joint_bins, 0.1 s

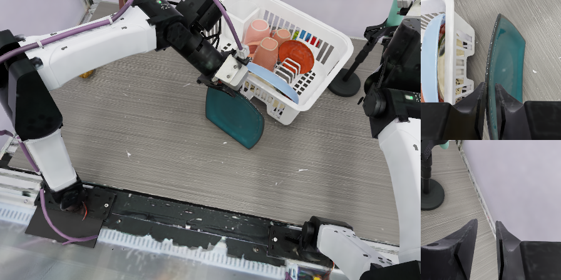R joints 0 65 59 -13 33 -16, 347 -403 290, 80 -55 -27, -41 -80 43, 24. L joints -40 106 97 -49 43 73, 287 -57 196, -15 -77 -62, -84 43 -33, 12. Camera -98 -68 715, 43 8 -90, 19 -98 1

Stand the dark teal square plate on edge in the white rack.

128 128 128 128 128 128 66 128 128 126 130 128 128 31
